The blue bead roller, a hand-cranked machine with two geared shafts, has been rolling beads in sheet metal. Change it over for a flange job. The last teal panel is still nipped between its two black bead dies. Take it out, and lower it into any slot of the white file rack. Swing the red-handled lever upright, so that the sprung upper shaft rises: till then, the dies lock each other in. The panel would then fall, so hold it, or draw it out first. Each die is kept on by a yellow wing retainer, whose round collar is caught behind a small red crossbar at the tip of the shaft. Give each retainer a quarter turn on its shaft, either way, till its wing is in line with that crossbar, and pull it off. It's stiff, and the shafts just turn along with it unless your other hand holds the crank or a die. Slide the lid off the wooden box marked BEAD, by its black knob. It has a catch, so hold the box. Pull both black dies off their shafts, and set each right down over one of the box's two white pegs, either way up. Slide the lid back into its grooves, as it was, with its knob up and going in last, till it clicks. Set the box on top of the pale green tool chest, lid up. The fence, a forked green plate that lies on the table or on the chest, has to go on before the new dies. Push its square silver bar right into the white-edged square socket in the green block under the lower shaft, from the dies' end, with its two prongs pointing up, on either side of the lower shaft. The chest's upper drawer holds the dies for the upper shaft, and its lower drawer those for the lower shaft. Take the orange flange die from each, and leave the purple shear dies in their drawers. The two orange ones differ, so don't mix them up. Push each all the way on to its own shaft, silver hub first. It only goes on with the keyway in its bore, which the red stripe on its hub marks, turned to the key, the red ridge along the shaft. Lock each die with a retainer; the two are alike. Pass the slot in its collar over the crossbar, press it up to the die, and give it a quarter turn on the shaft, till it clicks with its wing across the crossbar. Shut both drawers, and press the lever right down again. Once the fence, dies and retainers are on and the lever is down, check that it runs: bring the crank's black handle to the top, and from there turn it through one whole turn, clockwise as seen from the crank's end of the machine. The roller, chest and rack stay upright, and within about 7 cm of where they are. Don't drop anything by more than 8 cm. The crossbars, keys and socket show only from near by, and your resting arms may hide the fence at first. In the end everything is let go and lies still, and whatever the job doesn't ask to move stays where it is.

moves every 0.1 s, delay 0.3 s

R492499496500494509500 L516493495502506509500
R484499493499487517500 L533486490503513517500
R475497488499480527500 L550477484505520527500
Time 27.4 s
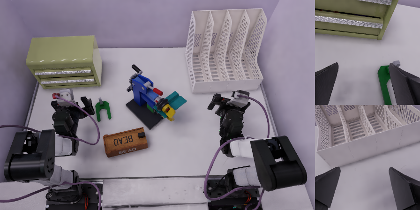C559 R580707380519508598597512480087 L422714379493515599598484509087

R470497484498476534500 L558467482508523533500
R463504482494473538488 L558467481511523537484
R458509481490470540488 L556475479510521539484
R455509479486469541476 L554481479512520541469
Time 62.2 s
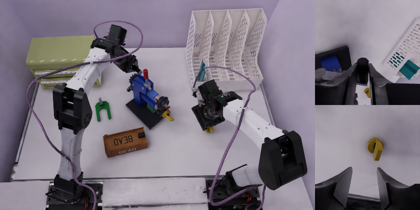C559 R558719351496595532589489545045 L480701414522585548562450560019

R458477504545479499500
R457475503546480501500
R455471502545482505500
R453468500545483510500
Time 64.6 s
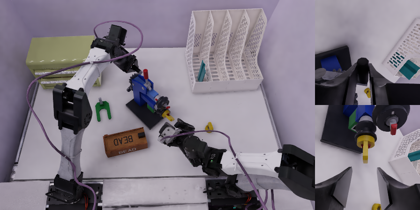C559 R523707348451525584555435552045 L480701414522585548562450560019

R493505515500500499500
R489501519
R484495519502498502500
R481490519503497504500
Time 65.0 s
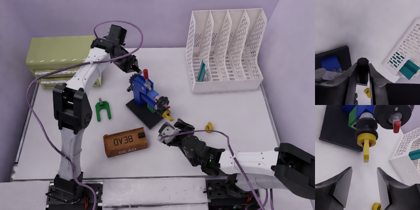C559 R524710349454527584555434551045 L480701414522585548562450560019

R481486514504497504500
R484485510504497504500
R487485506503497504500
R489486505503497504500
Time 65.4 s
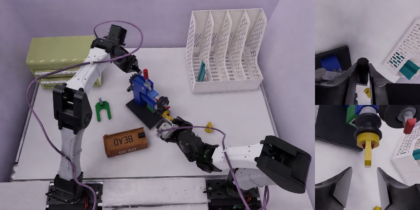C559 R523714354456530585554433551045 L480701414522585548562450560019

R490487504502497503500
R491488504502497502500
R491489503502497502500
R491489503502497502500
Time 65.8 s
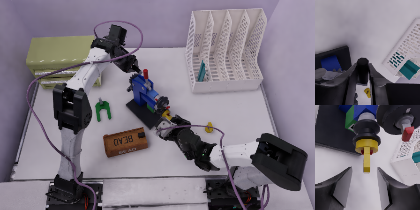C559 R521713356455528585555434551045 L480701414522585548562450560019

R492491503502498502500
R495494502
R498497501
hold
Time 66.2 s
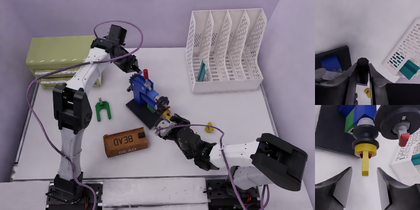C559 R520711356454527585555434551045 L480701414522585548562450560019

hold
hold
R500501500500500500484
R500501500499500500484
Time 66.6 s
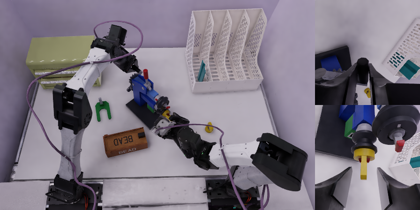C559 R519710356453525584555434551045 L480701414522585548562450560019

R501501500499500500487
hold
hold
hold
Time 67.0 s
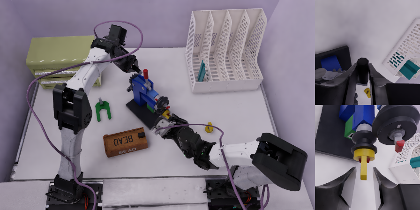C559 R519710357453525584555434551030 L480701414522585548562450560019

hold
R500501499500500499482
R500501499500500499482
R500500499500500499487
hold
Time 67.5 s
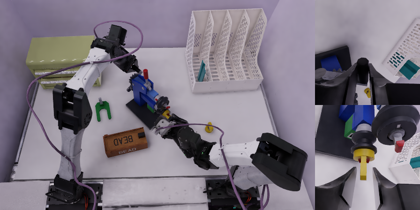C559 R519710357452525584555434551027 L480701414522585548562450560019

hold
hold
R500499500500501500488
R501498500500501501488
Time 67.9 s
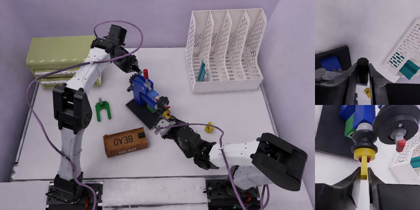C559 R519710357453526584555434551012 L480701414522585548562450560019

R501499501500501501492
R501499501500501501492
R501499500500501501492
R500499500498500503492
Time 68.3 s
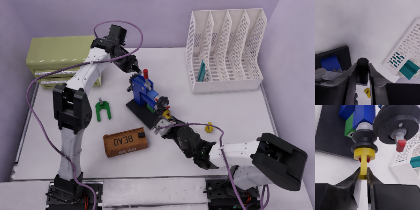C559 R519711357453526584555434551009 L480701414522585548562450560019

R500499500495500506492
R500499500489500513492
R499499500484499519492
R499500500480499524492
R499500499477499527492
R498500499476500528492
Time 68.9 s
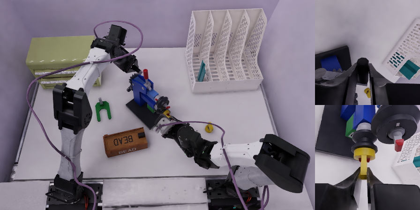C559 R519710356451528583558439555009 L480701414522585548562450560019

R498499499475500528492
R499499499475501528492
R499499499475500529492
R499499499475500529492
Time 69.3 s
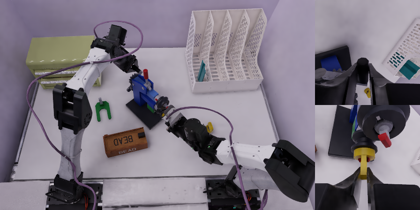C559 R519711356443533576568467565009 L480701414522585548562450560019

R499499499475500529492
R499499499475500528492
R499498499475501528492
R499499499475500528492
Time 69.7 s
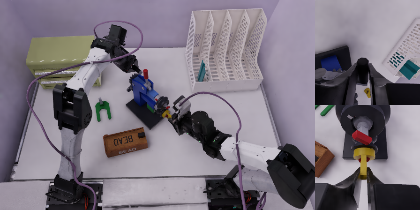C559 R519711356434535567572502569009 L480701414522585548562450560019

R499499499475500529492
R499499499476500529492
R499499499476500529492
R499499499479500527492
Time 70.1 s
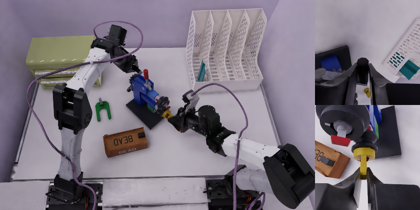C559 R519710356426533559568537564009 L480701414522585547562450561019

R500498500481500524492
R500498500487501518492
R501499500492501512492
R503499498497501507492
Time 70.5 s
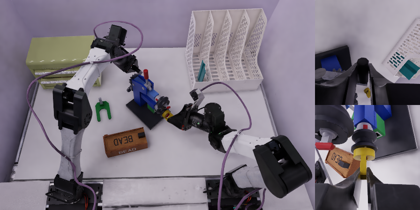C559 R518710355419527552554567551009 L480701414522585547562450561019

R506499496500501504492
R509500492
R512500489502500501492
R513500488
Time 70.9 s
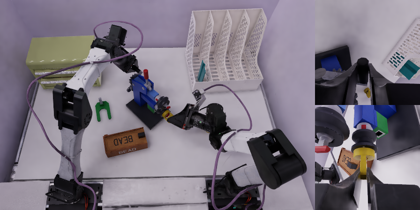C559 R518710355417523550547577543009 L480701414522585547562450561019

R512500488
R509500492
R506501494
R504503496
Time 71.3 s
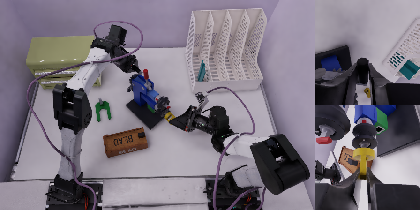C559 R521710353417522550546578542009 L480701414522585547562450561019

R503504496
R503504496
R503504496
R502504496
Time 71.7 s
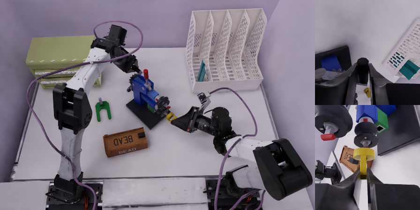C559 R522709352417521551546578543009 L480701414522585547562450561019

R500501497
R499499498
R499498499
hold
hold
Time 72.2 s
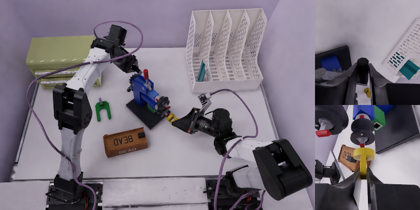C559 R523710351417522552547578542009 L480701414522585547562450561019

hold
hold
hold
R509502495498501497492
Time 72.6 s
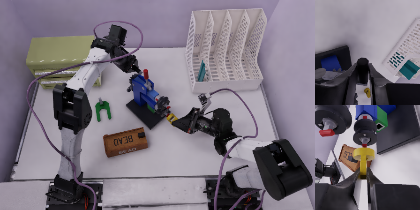C559 R523710351416521551546577544009 L480701414522585547562450561019

R519503489497503495492
R537505489491508488492
R549511489484511481492
R558520492473514473492
R561526493466515468492
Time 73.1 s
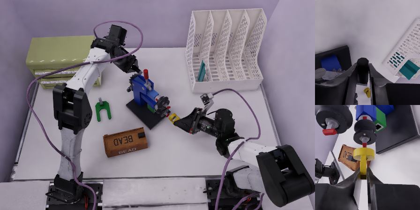C559 R526708351418521553548576545009 L480701414522585547562450561019

R561532488459513464492
R564534483455512462492
R563532478454510461492
R563528473454509461492
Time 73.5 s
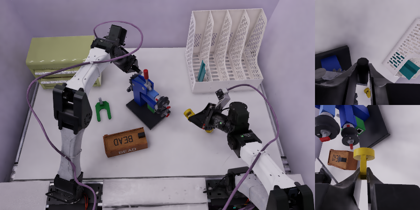C559 R542704354433540562568568529009 L480701414522585547562450561019

R565526471455506462492
R570523471455504463492
R574526472454500467492
R576527472453497470492
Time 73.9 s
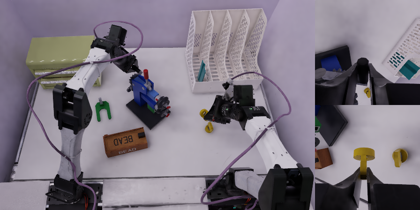C559 R558708356460578548589546499009 L480701414522585547562450561019

R561526470457494478492
R546523468462493484492
R525519467469494491492
R513515470474495495492
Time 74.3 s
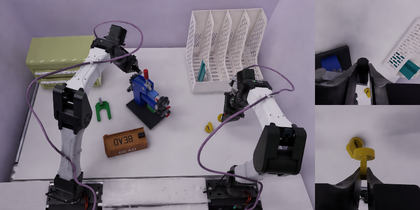C559 R579717356487598515598515484009 L480701414522585547562450561019

R506513474478497497492
R503511476480498499492
R502507478482499499492
R502504480483499499492
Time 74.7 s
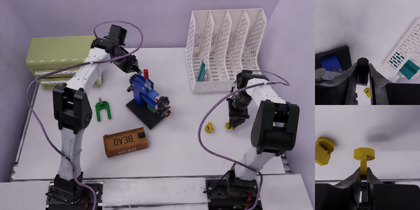C559 R586725352495599491599504487009 L480701414522585547562450561019

R502501480484500499492
R502500480485500499492
R501500479485500499492
R501500479485500499492
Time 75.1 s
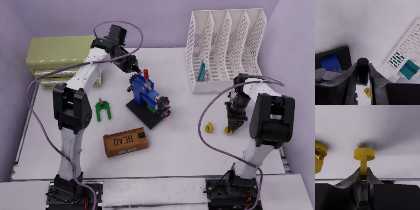C559 R587730350494598481599503488009 L480701414522585547562450561019

R501501479485500499492
R501501478485500499492
R501501478486500499492
R501501478486500499492
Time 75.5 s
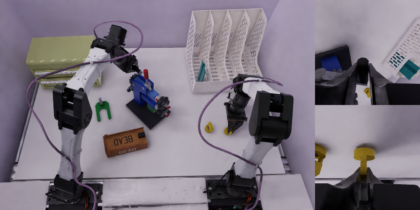C559 R587731350494597478599503488009 L480701414522585547562450561019

R501501478486500499492
R501501478486500499492
R501501478486500499492
R501501478487500499492
R501501478487500499492
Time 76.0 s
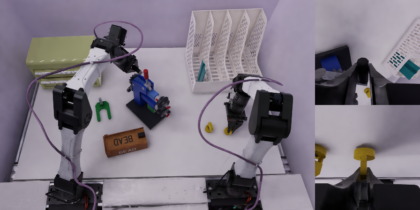C559 R587731350494597477599503488009 L480701414522585548562450561019

R501501478487500499492
R501501482487500499492 L500500501501500500519
R501501487487500499492 L500500501501500500519
R501501492487500499492 L499498499501500500526
R500501497488500498492 L499494498500498499511
R500500497489500498514 L497483494500497498507
R500500498491500498509 L495471489501497498500
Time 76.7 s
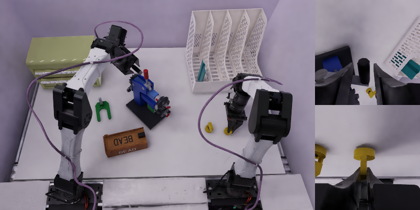C559 R587731350494597475599503488009 L480701414522585547564451559037

R501500498493500498526 L492463480503500498508
R501496493493500498517 L490458473505504498508
R500491491495500498514 L488465463510514499524
R500487492496500497500 L488475459514523500519
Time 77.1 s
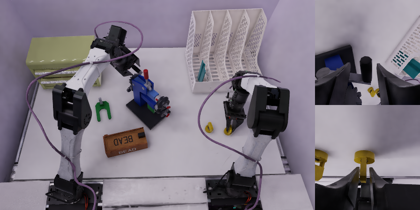C559 R587732353493596472599503487020 L480700413522586547565451558046

R499476495503500497500 L489485456518531500529
R498465499509500496500 L492485460523536499517
R483458498516500496512 L497488462527539499512
R468457493519500497512 L501491460529540499500
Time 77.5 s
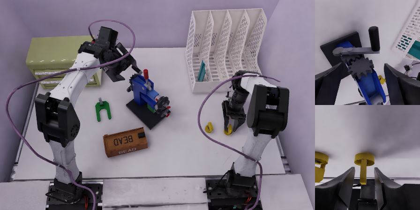C559 R587733354493596473599503487035 L475691399528583549573449545073

R445465483519500498521 L507500456532540500500
R431472479519501499513 L511509452534540501500
R423478479521503501509 L513515450535539501500
R422480480523505502500 L514516451537538501500
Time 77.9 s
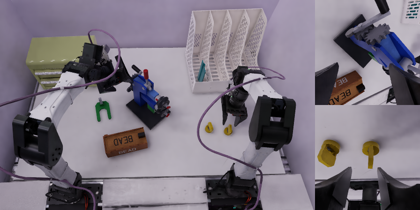C559 R582722355496600493600503491048 L471691383545573552583445505086

R423482483526507503500 L515512454538537500500
R425484486529508502500 L516510456539537500500
R426486489531510503500 L516504461540536501500
R428486492533511503500 L515501464540535502500
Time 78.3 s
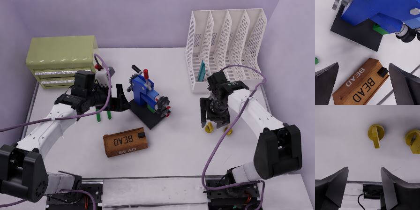C559 R558715349493598517600507500059 L471700363561561551579454461086

R430486496534513503500 L513499465540535502500
R431484500535514504500 L511500464539534502500
R433484503534514504500 L510505466534532502500
R431482506533514505500 L509509467528529503500
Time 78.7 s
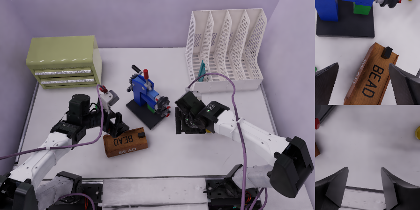C559 R531711342486589544599511508059 L472705349575545548561478424086

R431477508533513506500 L509515476514522502500
R433475507533511507500 L507521484502515502500
R451485507527510503500 L506522490494509501500
R468495507522509500500 L505521493490506501500
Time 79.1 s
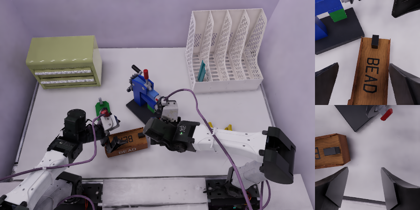C559 R508710337485573566599512510059 L474707339586534538537511408086

R487503509515508496500 L504515493491504499500
R497508508511507494500 L504508494493503498500
R501504506508505495500 L504503494494502497500
R502500504507504496500 L504503494494502497500
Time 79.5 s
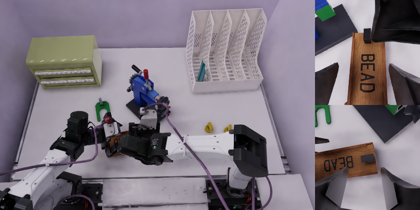C559 R490709337485558580599513510059 L474713337587538531528513405086

R502495503506504498500 L504503494494501497500
R502494502506503498500 L504503494494501498500
R502495502505503498500 L503503495494501498500
R502495501505503497500 L502502496494501498500
